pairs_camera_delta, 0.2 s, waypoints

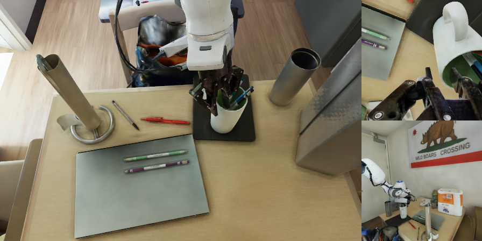R 99 -34 584, 22 68 70, 85 -49 21, 34. Camera 667, -1 -45 -89

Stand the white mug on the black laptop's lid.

position x=-3 y=+3 z=+9 rotation rx=-0.1 ry=-1.8 rz=-0.1 grip=+1
